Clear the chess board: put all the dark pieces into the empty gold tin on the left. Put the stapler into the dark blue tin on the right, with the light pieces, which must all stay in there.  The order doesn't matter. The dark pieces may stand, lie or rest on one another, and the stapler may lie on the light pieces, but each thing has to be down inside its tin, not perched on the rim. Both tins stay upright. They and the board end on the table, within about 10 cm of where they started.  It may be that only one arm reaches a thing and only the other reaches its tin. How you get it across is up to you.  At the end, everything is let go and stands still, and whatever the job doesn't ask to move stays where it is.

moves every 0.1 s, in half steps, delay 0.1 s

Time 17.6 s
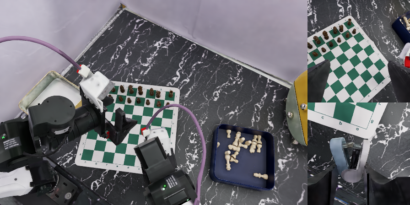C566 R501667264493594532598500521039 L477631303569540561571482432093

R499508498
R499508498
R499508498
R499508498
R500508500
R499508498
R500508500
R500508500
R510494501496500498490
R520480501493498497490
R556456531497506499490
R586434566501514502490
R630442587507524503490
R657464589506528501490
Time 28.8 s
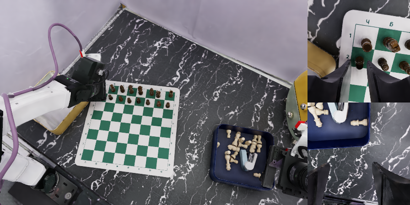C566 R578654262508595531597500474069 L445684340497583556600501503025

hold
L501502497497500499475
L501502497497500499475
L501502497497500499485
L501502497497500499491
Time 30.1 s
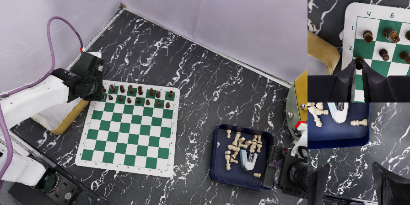C566 R578654262508595531597500474069 L444678338497586550600503499010

L451376546511562491491
L410420549508572497491
L366478544509574503491
L351502542512574504491
L367532538516564502491
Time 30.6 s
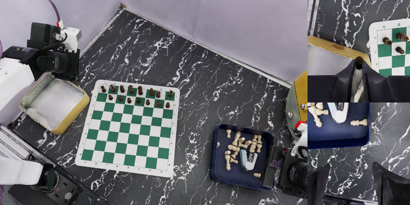C566 R578654262508595531597500474069 L422662349516584552596499472010

L387560532514552500491
L442572521513542499491
L479578511511532498491
L508564505509524496491
L516548506509518496491
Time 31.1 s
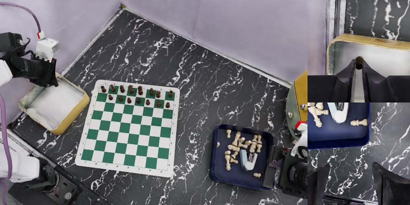C566 R578654262508595531597500474069 L405677349525585546590498457010

L513524513509512496491
L507510515509508499491
L507498515509506499514
L508494512509504499511
L508494509506504498510
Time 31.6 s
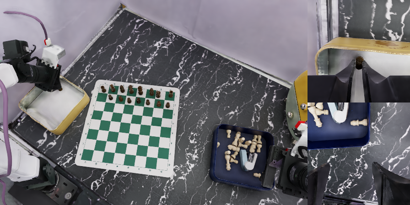C566 R578654262508595531597500474069 L406683349527585546588498453016

L509496506506504498500
L509494506506504498500
L509494506506504498500
L509494506505504497500
L509494506503504498500
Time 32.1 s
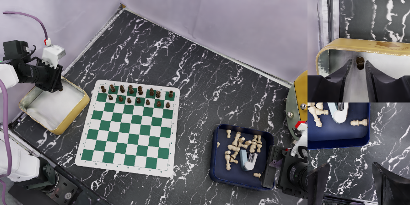C566 R578654262508595531597500474069 L406683349527584547588499452021

L508494505
L506494501
L501496502
L501496502
L501496502
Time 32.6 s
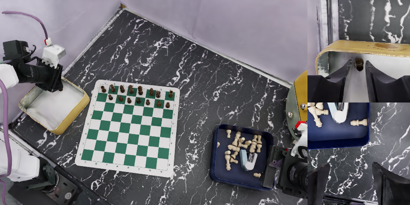C566 R578654262508595531597500474069 L407683350528584547587498451021

L500496500
L500496500
L500496500
L500496500
L500496500
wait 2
L500480493497500499500
L502466484493500497500
L500428493497496499500
L495396508503492501500
L510396515504482502500
L525414513502474503500
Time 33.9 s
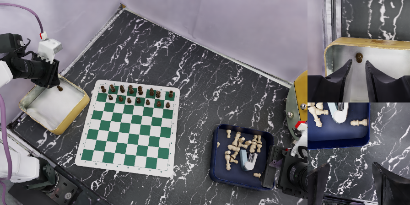C566 R578654262508595531597500474069 L406670352527582551588500452021

L573460495495468503500
L607490485491466501500
L638502478494464502508
L649512473497462499508
L645526463500464500506
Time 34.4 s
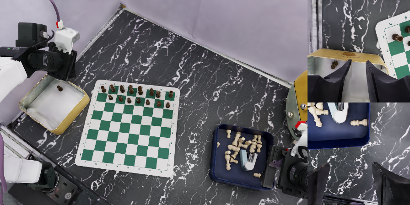C566 R578654262508595531597500474069 L429664349525583551590500457025

L638536459503468501500
L600544464504472502500
L567544471502476503500
L524536494502478503500
L500532507502480503500
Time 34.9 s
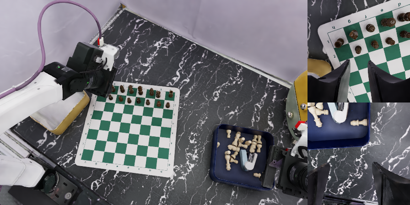C566 R578654262508595531597500474069 L456669338524583550591498458028

L489528512500482504500
L488526510500486504500
L486522511500486507500
L486522511500488507500
L486522511500488507500
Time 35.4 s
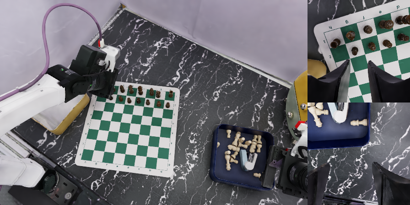C566 R578654262508595531597500474069 L457670338523583551592497462028

L486522511500488507500
L487518509500490507500
L490510507500494504500
L495504503
hold
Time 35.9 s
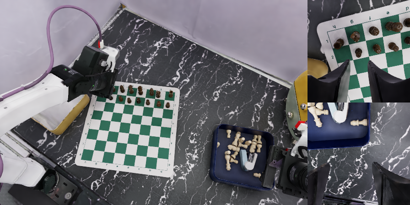C566 R578654262508595531597500474069 L456673339518584552594500466028

hold
hold
hold
L503508505503502498500
L508516512507502496500
L507536510505502497500
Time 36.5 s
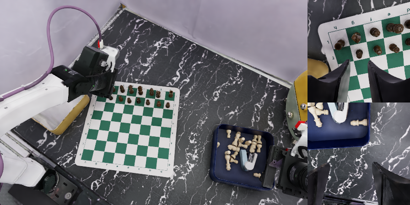C566 R578654262508595531597500474069 L456674339518583552594501467028

L504548507
L502548503500502500500
L501542502
L503522505502502499500
L503510505
